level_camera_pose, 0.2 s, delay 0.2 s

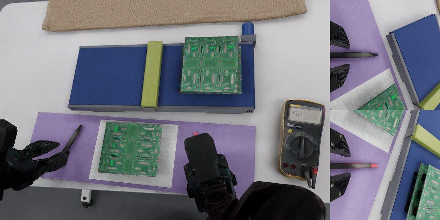R -30 717 143, -15 82 56, 97 0 26, 33. L -393 720 185, 29 82 50, 87 0 -50, 32. Camera 752, -16 92 35, 99 17 0
R492679286485582556597500526033 L402680296529582550587500450032

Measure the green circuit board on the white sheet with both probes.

R492682288485582556597500525028 L403682299528582550587500451028
